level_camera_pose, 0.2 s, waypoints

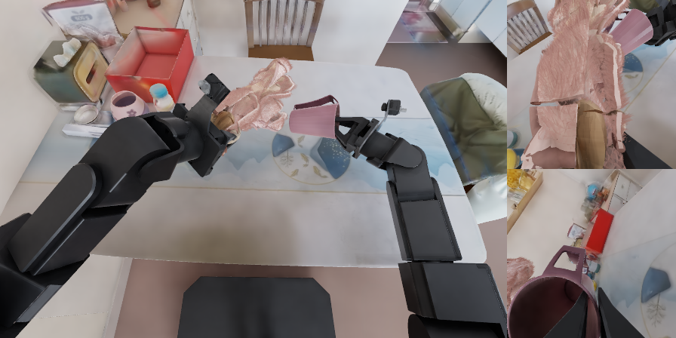R 185 397 357, -73 8 68, 36 89 28, 10. L -44 323 263, 54 57 62, 67 15 -72, 30. Base. Camera 573, 1 86 50, 100 -1 0
R546599339427508568536589528010 L489581316554557562567515428030 B500500500

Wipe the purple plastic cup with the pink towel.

R544600340429498570526592528000 L489580316554557562567515428021 B499501500
